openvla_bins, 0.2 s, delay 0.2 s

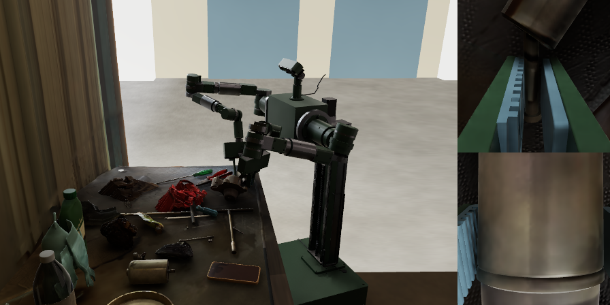R 61 100 2008, 7 99 -8, -98 5 -17, 52. L 95 142 1912, -14 87 47, 74 -22 64, 8. Camera 818, 0 -94 -34

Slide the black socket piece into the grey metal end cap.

128 128 128 128 128 128 90 128 127 130 128 128 128 0
